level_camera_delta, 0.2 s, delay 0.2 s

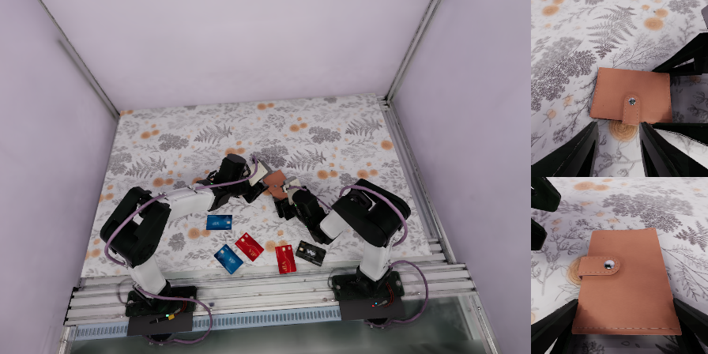R 49 899 441, -43 52 74, 87 0 50, 76. L -29 845 459, 60 66 45, 59 2 -81, 39. Camera 912, -2 87 50, 100 2 0

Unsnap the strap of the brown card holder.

R481492506506490503490 L506511505497500499499
